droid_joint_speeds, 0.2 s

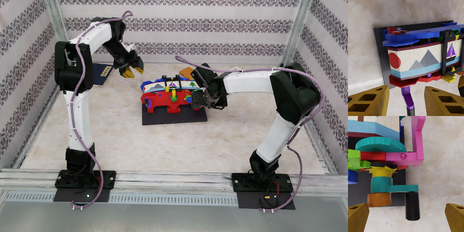R joints 41 82 51 -28 24 29, 302 -131 107, 62 0 -79, 7 -100 6, 78. L joints -11 109 104 -71 27 -15, 386 157 183, 13 -47 -87, 0 -88 47, 33. Camera -534 -14 820, 73 2 -69, 2 -100 0

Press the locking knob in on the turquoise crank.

[0.00, -0.02, -0.03, 0.03, 0.00, -0.01, 0.16, 0.00, 0.00, 0.00, 0.00, 0.00, 0.00, 0.64]
